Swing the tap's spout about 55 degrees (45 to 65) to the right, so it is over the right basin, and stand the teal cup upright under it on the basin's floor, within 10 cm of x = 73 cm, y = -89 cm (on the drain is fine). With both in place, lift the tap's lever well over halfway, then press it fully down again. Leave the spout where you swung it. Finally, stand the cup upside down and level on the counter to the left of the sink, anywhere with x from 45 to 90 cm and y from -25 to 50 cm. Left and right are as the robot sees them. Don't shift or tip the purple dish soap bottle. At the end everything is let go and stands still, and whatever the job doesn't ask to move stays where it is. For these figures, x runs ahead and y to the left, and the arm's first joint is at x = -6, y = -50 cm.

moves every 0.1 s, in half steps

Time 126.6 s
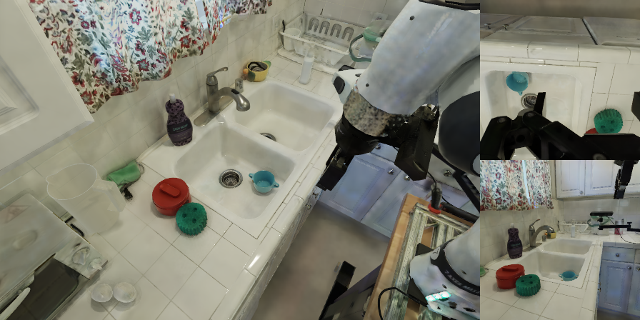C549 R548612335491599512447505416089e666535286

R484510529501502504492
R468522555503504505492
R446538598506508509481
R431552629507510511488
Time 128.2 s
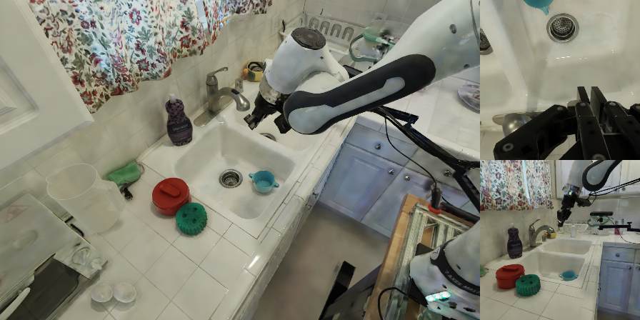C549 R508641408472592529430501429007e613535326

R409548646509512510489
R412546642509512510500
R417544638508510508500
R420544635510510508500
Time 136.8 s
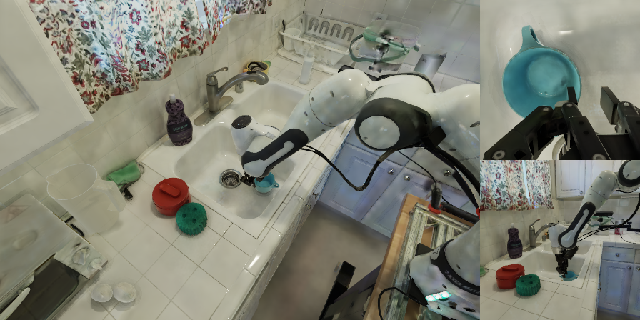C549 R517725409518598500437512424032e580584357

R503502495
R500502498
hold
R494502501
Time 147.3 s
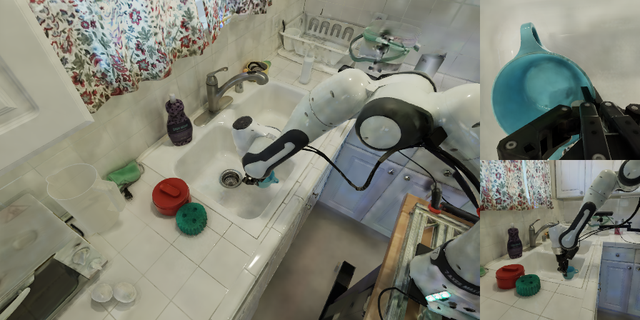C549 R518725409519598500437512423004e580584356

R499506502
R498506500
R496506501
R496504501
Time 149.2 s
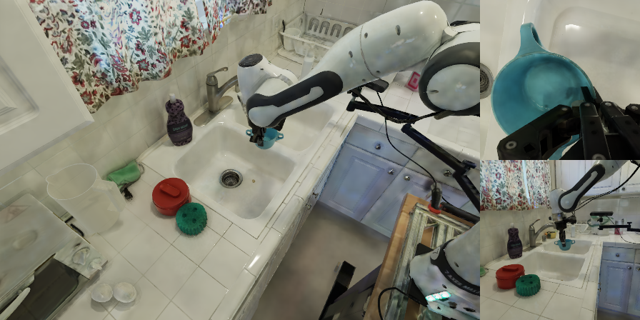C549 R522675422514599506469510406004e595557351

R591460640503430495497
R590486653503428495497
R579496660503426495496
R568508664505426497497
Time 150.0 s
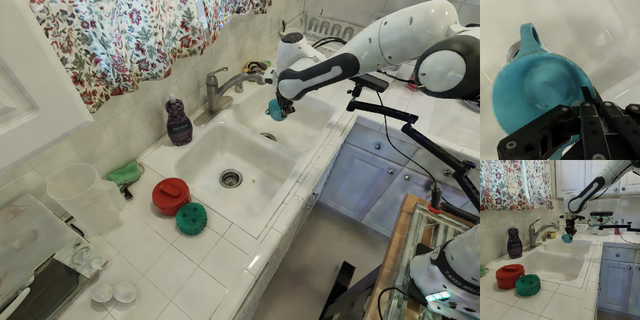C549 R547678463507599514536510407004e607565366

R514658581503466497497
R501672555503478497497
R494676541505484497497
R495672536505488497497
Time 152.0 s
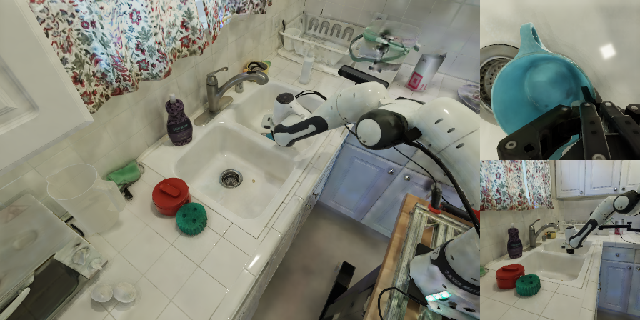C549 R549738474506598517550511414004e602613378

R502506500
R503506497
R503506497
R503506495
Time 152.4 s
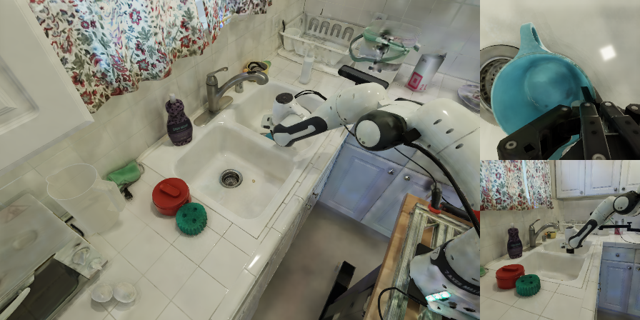C549 R549738474507598517550511414004e602614378

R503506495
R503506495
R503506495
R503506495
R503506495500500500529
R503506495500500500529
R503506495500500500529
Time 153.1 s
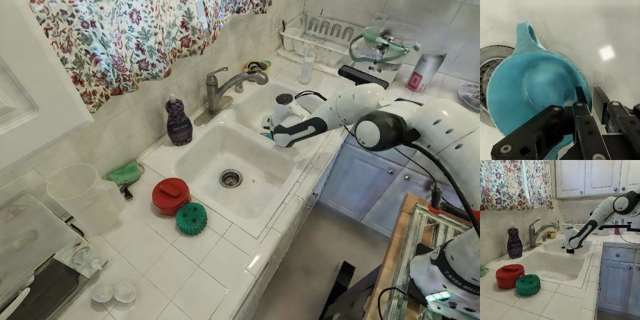C549 R550739473507598516551511414022e602614378

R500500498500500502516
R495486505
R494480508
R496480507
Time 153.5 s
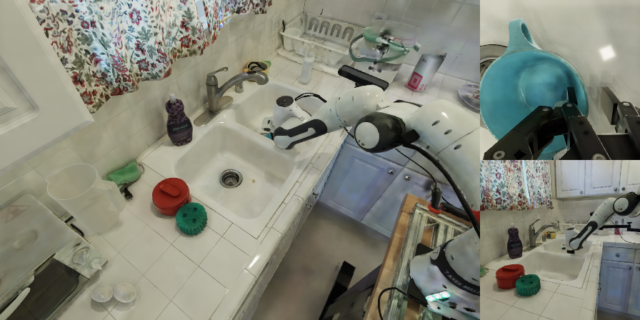C549 R549741473507598517551511415032e602615378

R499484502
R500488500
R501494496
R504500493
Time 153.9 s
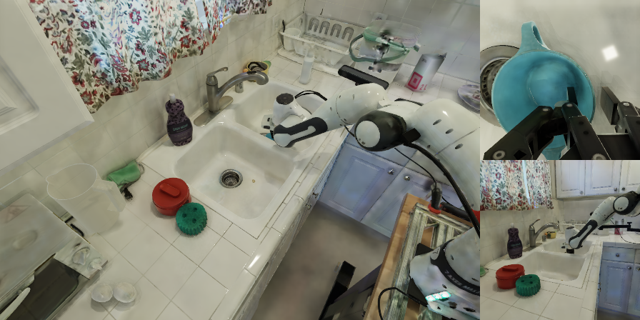C549 R549738475506598518551513415032e602614378

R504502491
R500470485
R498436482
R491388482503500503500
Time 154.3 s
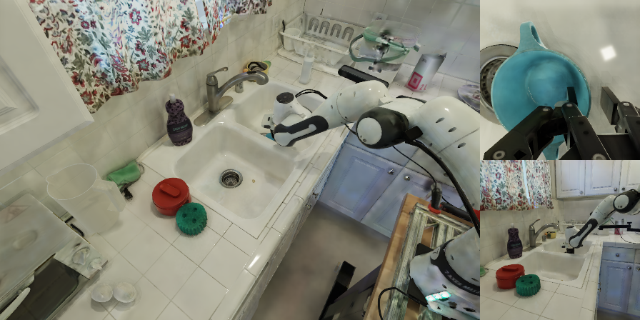C549 R549735474506598518551512415032e602609378

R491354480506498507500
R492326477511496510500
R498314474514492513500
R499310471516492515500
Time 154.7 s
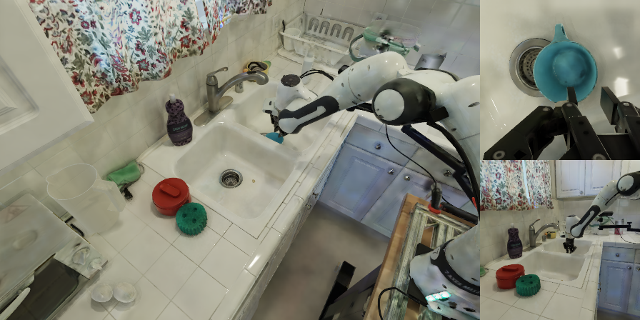C549 R546710475500597525553521418032e604588376

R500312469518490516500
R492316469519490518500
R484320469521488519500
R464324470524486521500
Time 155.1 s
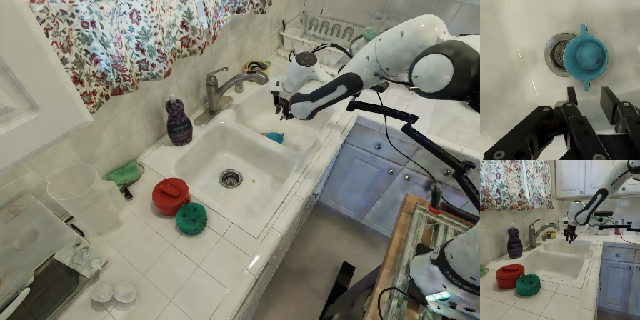C549 R544682473490593536555535424032e610566368

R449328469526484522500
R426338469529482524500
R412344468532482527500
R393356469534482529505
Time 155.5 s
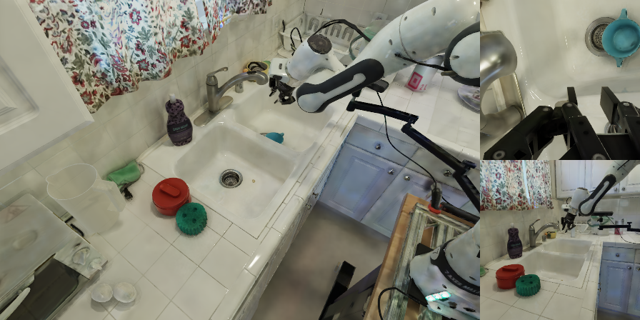C549 R533657469474584548556554437032e613553359

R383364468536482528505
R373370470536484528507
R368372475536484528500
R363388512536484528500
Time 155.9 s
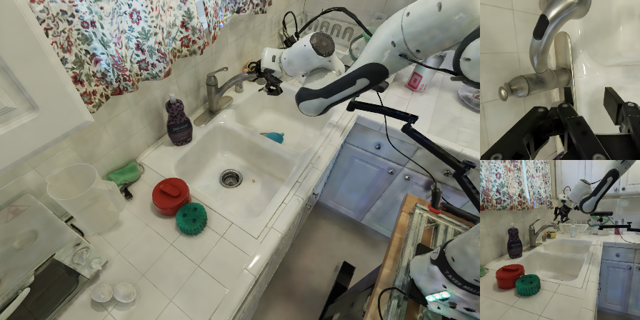C549 R516640464459571557553570452039e610549353

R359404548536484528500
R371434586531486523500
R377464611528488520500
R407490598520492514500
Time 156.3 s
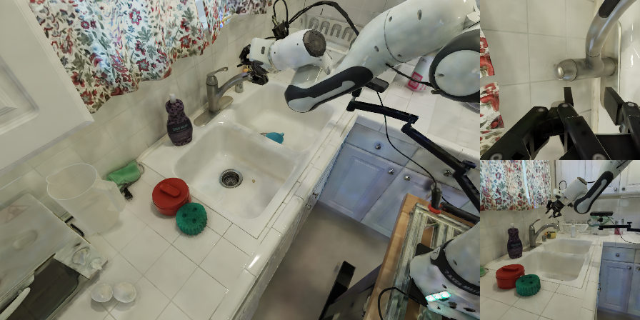C549 R501627467448557563548581466039e603553353

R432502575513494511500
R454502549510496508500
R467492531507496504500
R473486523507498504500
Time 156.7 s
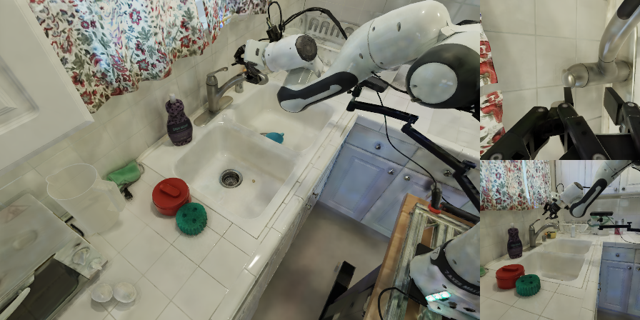C549 R496629474445554564546584469039e600561359

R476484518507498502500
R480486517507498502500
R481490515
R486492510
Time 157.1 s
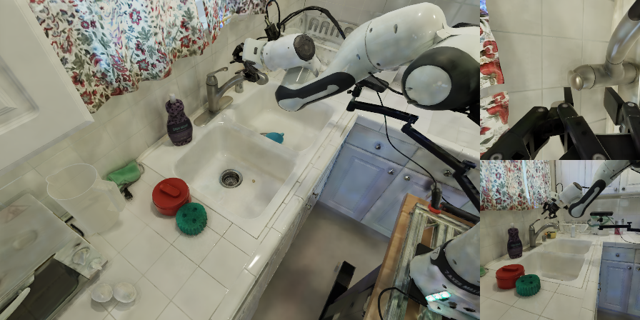C549 R494628476444552565545584471039e599563360

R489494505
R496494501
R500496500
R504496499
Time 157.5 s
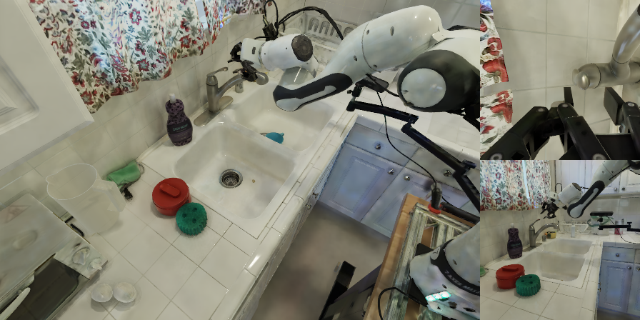C549 R492627477443551565545585473039e598564360

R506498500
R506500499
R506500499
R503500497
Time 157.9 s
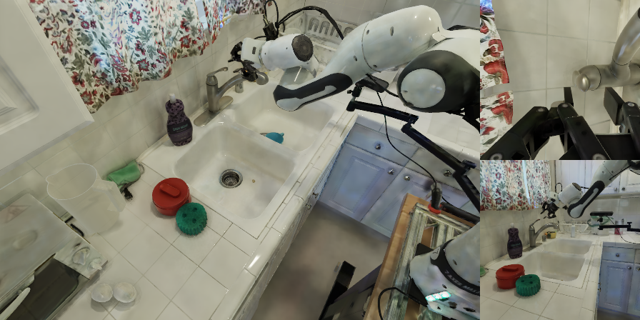C549 R492627477444550565545585473039e598564360

R503500495
R503500495
R503500495
R503500497
R503500497
R487514514
R472528528
R459538541
R447544552
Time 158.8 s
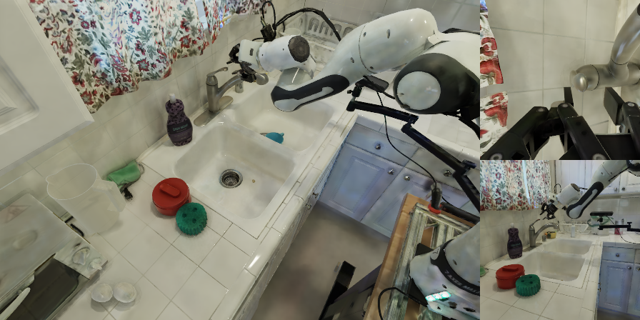C549 R490630478444552565546584472039e597567362

R447542559
R452536564
R458516562
R461498559501502506500
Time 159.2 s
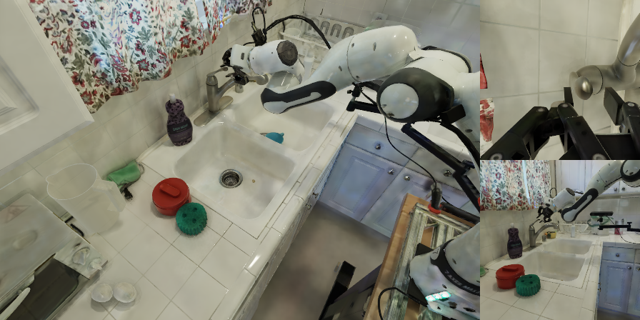C549 R484635482444552565547584472039e595577366

R464480552502502510500
R465470548503502514500
R468472543505502513500
R468474543505502513500
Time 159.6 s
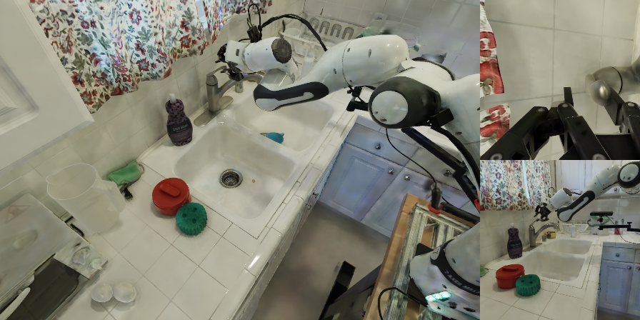C549 R479632486443549565544586474039e594585369

R471474542505502513500
R471474540505502513500
R480478536505502511500
R489484530502502510500
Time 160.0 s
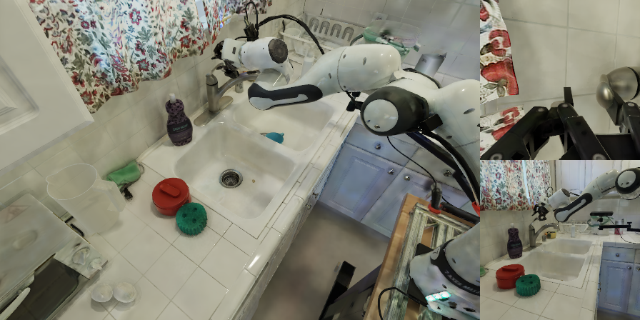C549 R475630489441546566541588476039e592591370

R496488526502502508500
R500488523500502506500
R501488522500502506500
R503488522
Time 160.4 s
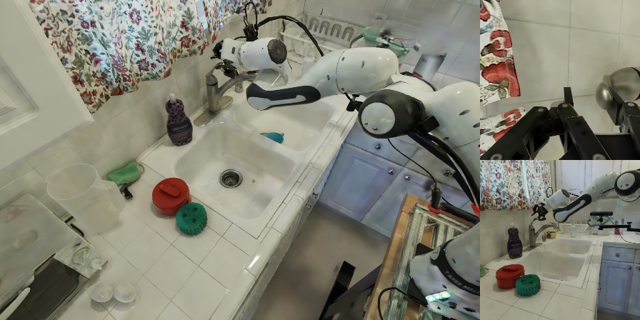C549 R474630489440545566540588476039e591593370

R503488520
R504488517
R506488515
R504488509
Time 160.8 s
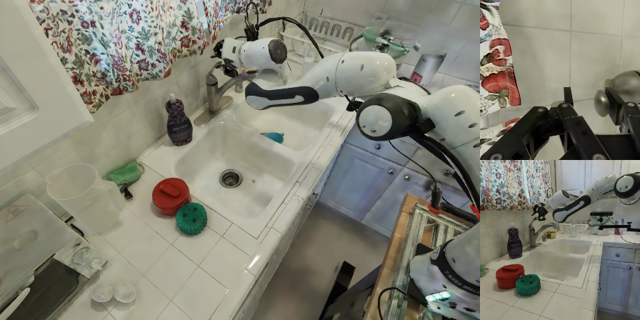C549 R475630491440544567538589476039e591596371

R503488505
R502490501
R500492498
R499494494
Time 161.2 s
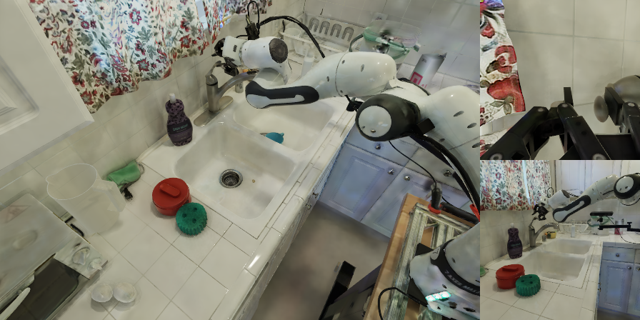C549 R475629492440544567538589476039e592597371

R497496495
R497496495
R497496495
R497496495
R497496495
R497496495
R497496495
R497496495
R500514494
R503532495
R507548496500500498500
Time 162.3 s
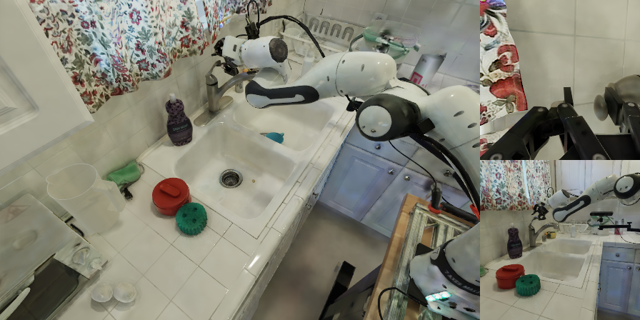C549 R475629492440543567538590476039e591597371

R511564495
R517566496497500495500
R522566497496502493500
R528560495494502493500
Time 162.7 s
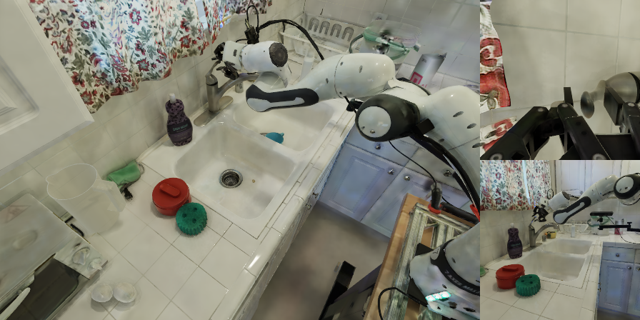C549 R475633491440544566539589477039e592597371

R534554496494504491500
R537550493494504491500
R539548490491504490500
R539550490491504490500
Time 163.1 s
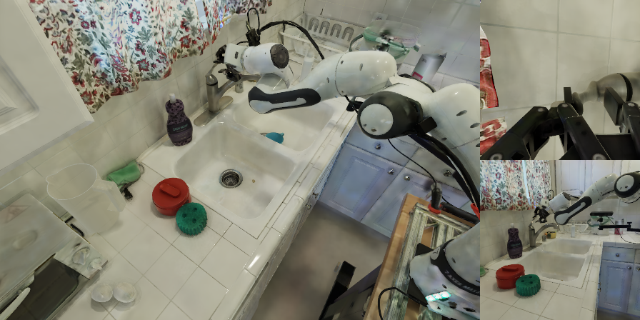C549 R477635490440546566541588476039e592594371

R539554490491504490500
R539558490491504490500
R539562492491504490500
R535560493492504492500
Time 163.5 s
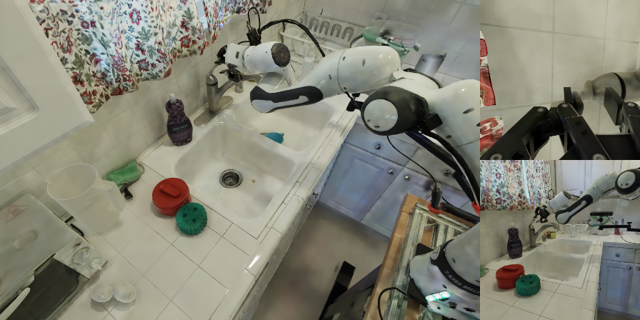C549 R478635489441548566543587475039e593591370

R532560496492504494500
R530558497494504493500
R528558497494504493500
R528558497494504493500
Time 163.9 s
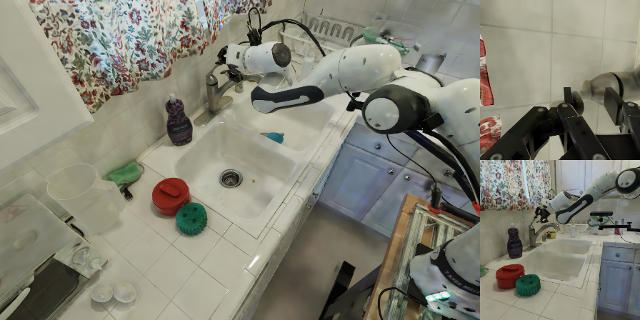C549 R479636489441548565543587475039e593590370

R529556499494504493500
R526554498494504493500
R518546498495502495500
R512534497495502495500
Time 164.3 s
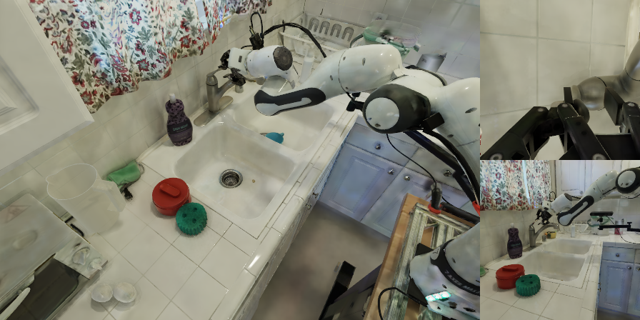C549 R482640489443550565544586473039e594589370

R505522497
R501514498
R501514498
R501514498
R501514498
R501514498
R501514498
R501514498
R501514498
R501514498
R501514498
R499500496
R499486496
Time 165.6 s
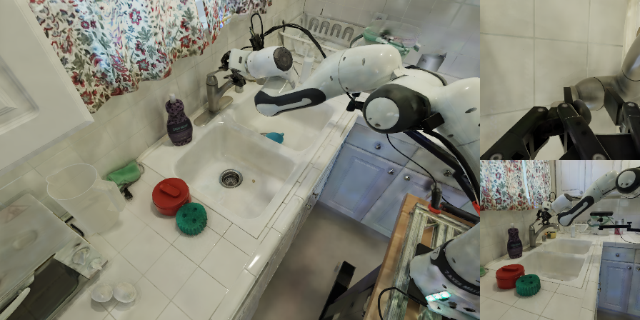C549 R482641489443550565544585473039e594588370

R511464479
R525444461
R554426429
R581410403496502499500
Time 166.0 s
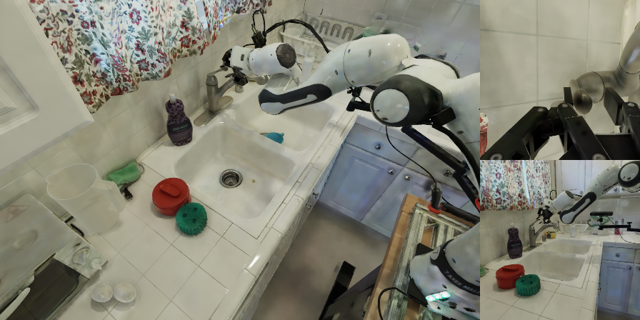C549 R484638486444551565545585472039e595582369

R607432376480506493500
R625456357464508488500
R638500367450512482493
R642534382445512479493
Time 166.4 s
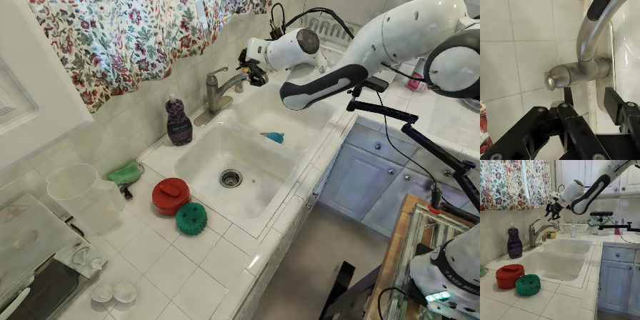C549 R503633469452565558547576454036e607557359

R637564431447512476493
R628584476451514475500
R616596512453514479500
R601598532454516481500
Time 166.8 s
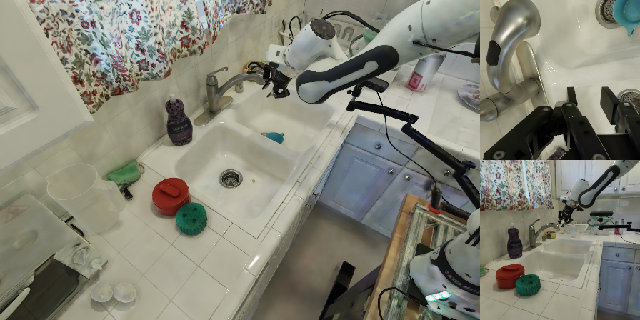C549 R529649462470586541551551431032e620550358

R582604539457514486500
R563608546460514487500
R542618551465512492500
R526628555469512493500
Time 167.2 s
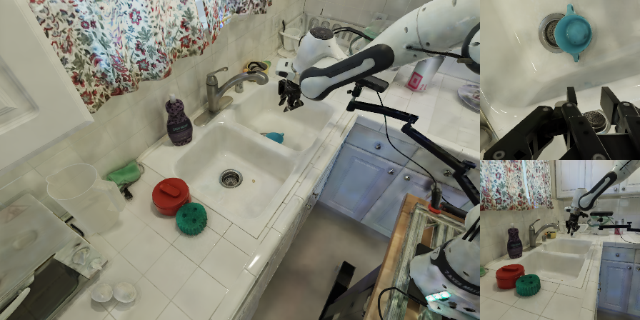C549 R546669463485596523549528417032e622557365

R510642557478510495500
R497652554483508496500
R480658552489506499500
R471660550493504498500
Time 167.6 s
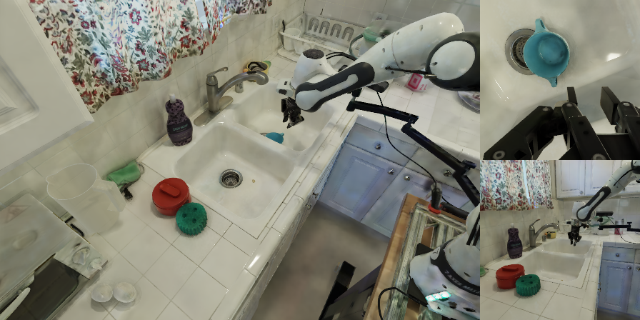C549 R552694465492599513546515412032e619571375

R468660551496506499500
R468658553498506499500
R470640555500506498500
R472624554502506500500
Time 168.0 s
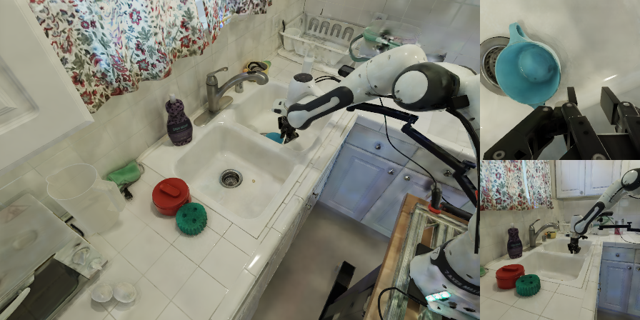C549 R552718466495600508544509411032e614588380

R471576550504506501500
R470534547505504503500
R472502544507502502500
R475484541507502502500
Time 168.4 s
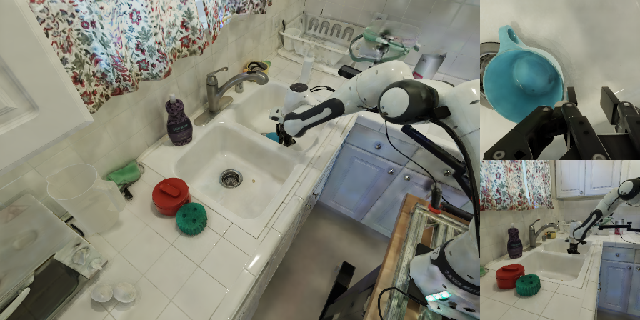C549 R552727468496600508543509410032e611598382

R478482536
R479484532
R481488530
R484492527
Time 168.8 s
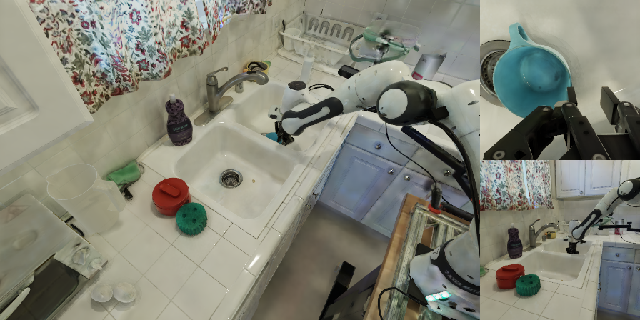C549 R550726469496600509543510410032e611599381

R489494523
R496496517
R500498510
hold
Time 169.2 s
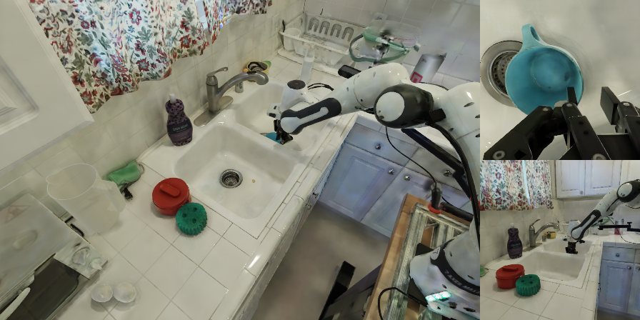C549 R549725472495599511542512410032e610601381

hold
R501498496
R501498496
R501498496
R501498496
R501498496
R501498496
R501498496
R501498496
R500520502
R501542506
R500556508
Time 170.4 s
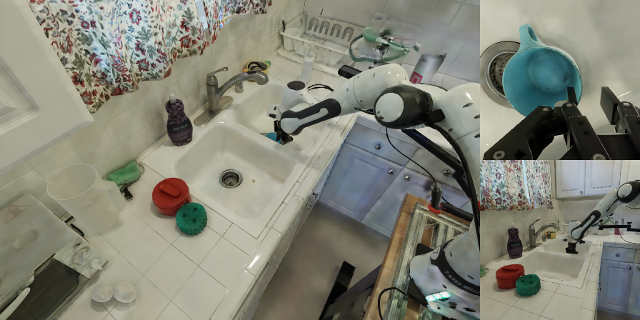C549 R549727472495599510542511410032e610602382

R498562515
R495562520
R491556523
R491540521
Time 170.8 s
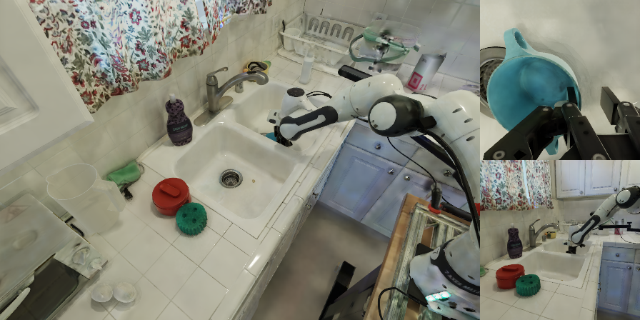C549 R550735472495599509541511409032e610609382

R490524519
R494512516
R496504516
R497502513
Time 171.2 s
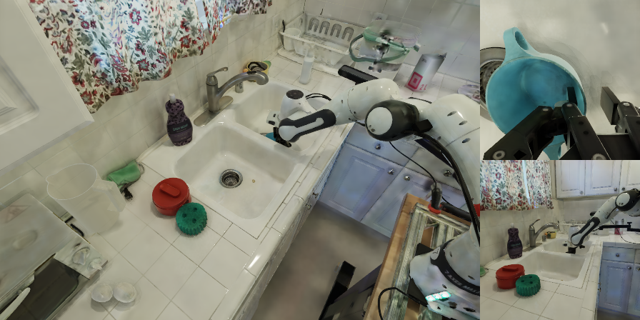C549 R549737472495599510541511409032e609612381

R497502511
R496504509500496500468
R497506505500498500468
R497506503500500500468
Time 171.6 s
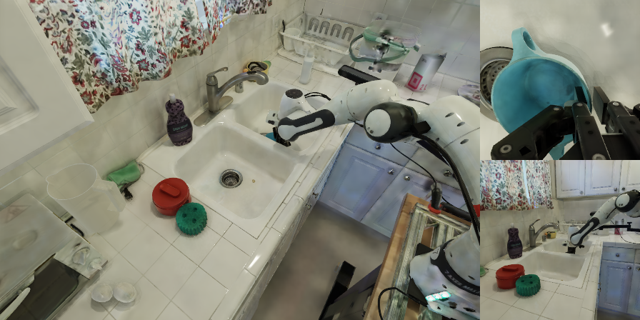C549 R549737474495599511543512410010e608614381

R498504500500500500484
R500504498
hold
hold
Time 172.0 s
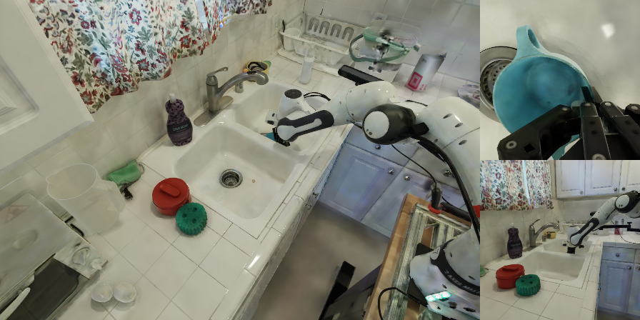C549 R548737474496599511543511410003e608615381

hold
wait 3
R503480495
R504458493
R504436491
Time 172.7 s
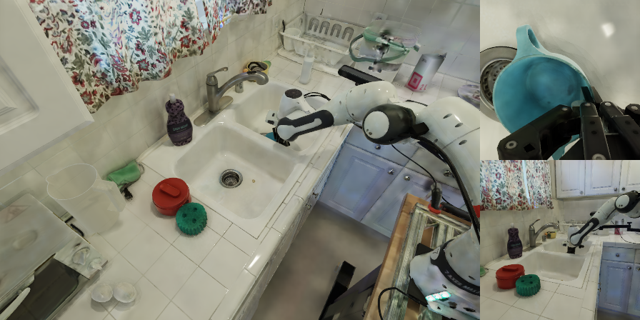C549 R548737474496599511543512410003e608614381

R505414488
R509422485
R512438483
R514458480
